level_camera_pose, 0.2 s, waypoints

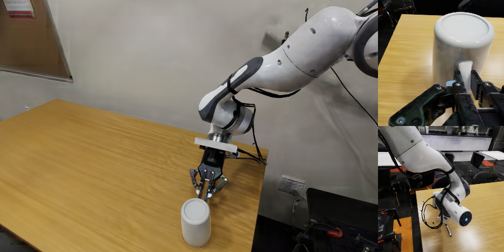R 34 533 402, -31 51 -80, -93 0 36, 17. Camera 618, -1 54 84, 100 1 0
R509633350469551420407500536017

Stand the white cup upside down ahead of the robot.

R509634350469547417406500535000
